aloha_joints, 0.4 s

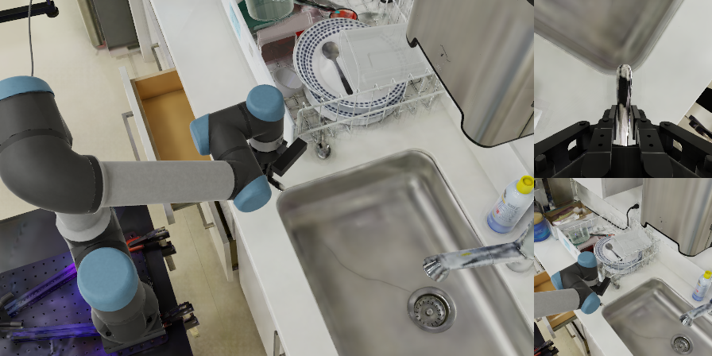R joints -176 -92 125 -123 -89 63, 405 162 70, 0 1 -100, -86 -51 -1, 15. Camera 132 -587 1419, 17 47 -86, 94 -34 0
[-3.080, -1.610, 2.179, -2.142, -1.559, 1.094, 0.17]

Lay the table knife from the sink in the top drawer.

[-3.031, -1.638, 2.206, -2.139, -1.557, 1.234, 0.00]
